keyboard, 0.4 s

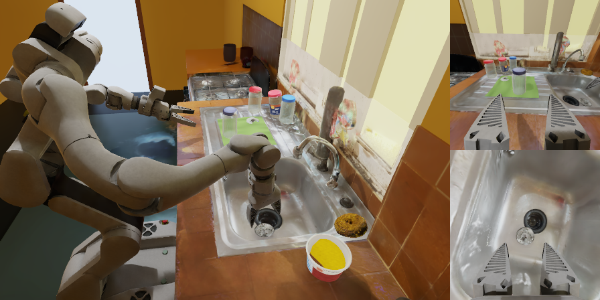R 139 739 659, 12 98 16, 91 -18 38, 98. L -145 574 1098, 92 36 14, 15 -2 -99, 119. Camera 858, 0 56 83, 100 0 0

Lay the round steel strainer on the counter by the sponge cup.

R> d2 f20 w6
